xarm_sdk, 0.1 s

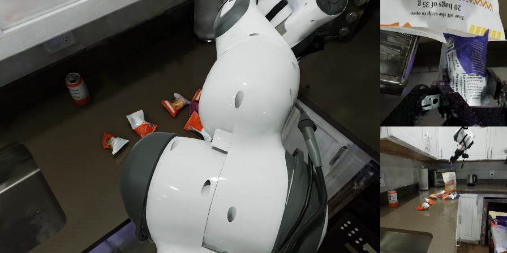R 541 -496 355, 65 -20 -73, 18 98 -11, 50. Camera 1 7 911, 50 -25 -83, -46 -89 0
arm.set_servo_cartesian([541.3, -496.3, 355.1, -171.6, 42.2, 175.2])
arm.set_gripper_position(484)

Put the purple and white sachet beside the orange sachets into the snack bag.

arm.set_servo_cartesian([552.7, -508.5, 353.9, -172.8, 45.2, 171.8])
arm.set_gripper_position(98)
